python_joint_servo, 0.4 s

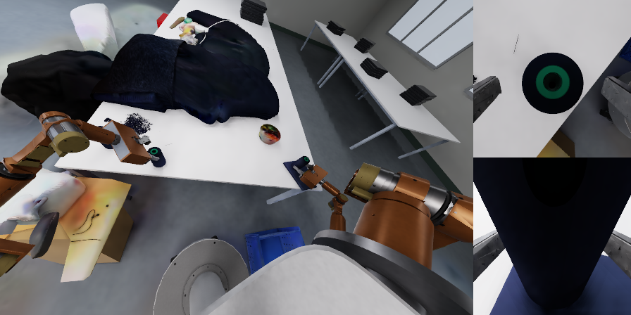R joints 95 -91 -14 -82 107 73 -98, 431 -726 67, 94 17 -29, 18 -98 0, 76. L joints 8 81 -49 -88 -46 85 10, 710 58 129, 13 -48 -87, -97 -26 0, 84. Base. Head -29 64. Camera 331 -22 703, 35 -42 -84, -40 -88 27
right.servo_j([1.658, -1.594, -0.251, -1.433, 1.874, 1.269, -1.709])
right.gripper.move(0.076)
left.servo_j([0.142, 1.415, -0.858, -1.537, -0.799, 1.480, 0.172])
left.gripper.move(0.084)
base.move(0.000, 0.000, 0.000)
head.move(-0.504, 1.116)

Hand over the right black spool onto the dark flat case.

right.servo_j([1.561, -1.591, -0.207, -1.467, 1.948, 1.369, -1.689])
left.servo_j([0.166, 1.429, -0.842, -1.490, -0.778, 1.426, 0.196])
base.move(0.000, 0.000, 0.002)
